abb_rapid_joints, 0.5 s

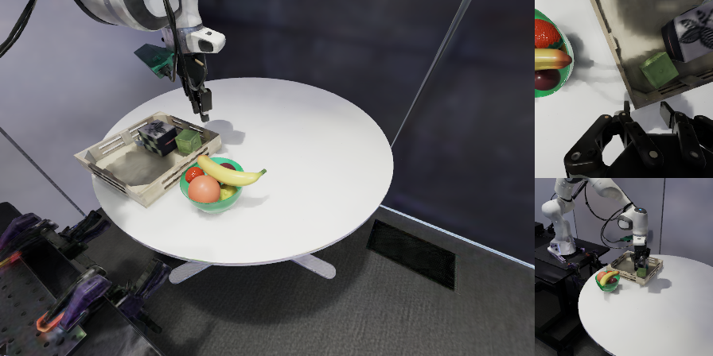R joints 2 29 0 -110 1 141 23, 629 29 136, 0 2 -100, 36 93 2, 50. Camera 241 -429 458, 60 36 -71, 53 -85 1
MoveAbsJ [2.0,29.3,0.5,-110.4,1.3,140.9,23.1], vmax, fine, tool0;
g_MoveTo 50.3;

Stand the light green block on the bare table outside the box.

MoveAbsJ [11.2,28.0,-4.5,-114.5,3.3,143.7,52.5], vmax, fine, tool0;
g_MoveTo 66.5;
